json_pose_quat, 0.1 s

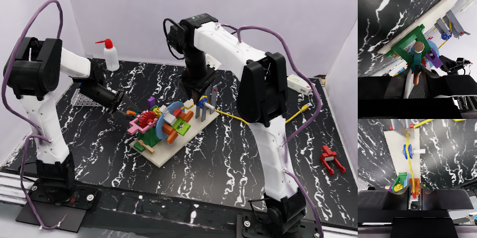R 319 -27 174, 29 -15 -95, -56 -83 -4, 24. L 279 165 102, 5 -83 -55, 70 -37 62, 28. Camera -351 -97 716, 71 13 -69, 18 -98 0
{"right": {"position": [0.319, -0.027, 0.174], "rotation": [0.031, 0.941, -0.294, 0.163], "gripper": 0.024}, "left": {"position": [0.279, 0.165, 0.102], "rotation": [0.446, 0.812, 0.341, -0.158], "gripper": 0.028}}

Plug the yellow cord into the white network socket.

{"right": {"position": [0.299, -0.007, 0.166], "rotation": [0.015, 0.955, -0.272, 0.116]}, "left": {"position": [0.280, 0.165, 0.102], "rotation": [0.456, 0.818, 0.319, -0.147], "gripper": 0.000}}
